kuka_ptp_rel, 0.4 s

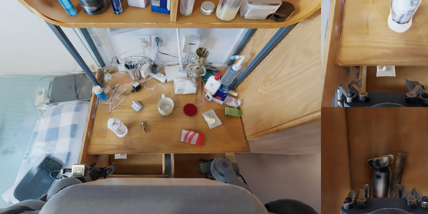R joints 78 -65 -156 109 -75 -20 -67, 112 -311 -130, 0 -15 -99, 100 0 0, 49. L joints 131 -27 -28 -141 -68 20 -50, 130 258 73, 37 0 -93, 1 -100 0, 89. Camera 113 -7 834, 38 0 -93, 1 -100 0

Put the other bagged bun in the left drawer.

R: PTP_REL {A1 -4.63, A2 1.92, A3 7.25, A4 6.70, A5 7.84, A6 5.73, A7 -2.40}
R: GRIP(50.3)
L: GRIP(89.4)
